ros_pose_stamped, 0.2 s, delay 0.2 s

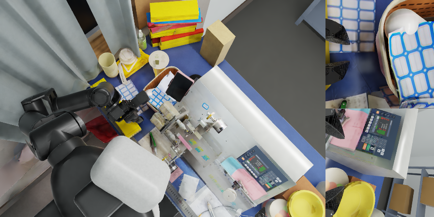R 382 -441 201, 75 31 -58, 37 -93 -1, 92. L 265 245 5, 31 -4 -95, -16 -99 0, 33. Camera 151 -57 1193, 18 20 -96, 74 -67 0
right_pose: {position: {x: 0.3822, y: -0.4414, z: 0.2011}, orientation: {x: -0.873, y: -0.165, z: -0.449, w: 0.091}}
right_gripper: {position: 0.0924}
left_pose: {position: {x: 0.2649, y: 0.2446, z: 0.0053}, orientation: {x: 0.984, y: -0.078, z: 0.157, w: 0.010}}
left_gripper: {position: 0.0331}

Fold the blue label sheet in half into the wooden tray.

left_pose: {position: {x: 0.2654, y: 0.2459, z: 0.0064}, orientation: {x: 0.984, y: -0.077, z: 0.158, w: 0.011}}
left_gripper: {position: 0.0000}
